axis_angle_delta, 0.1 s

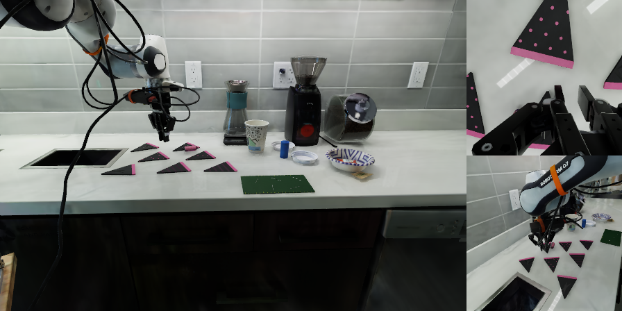R 566 460 56, 0 -2 -100, -28 96 -2, 22. Camera 261 -426 351, 53 76 -38, 82 -58 0

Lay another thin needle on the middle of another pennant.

position: 0.3 -4.8 0.4; rotation: 0.33 0.15 0.93 3.1
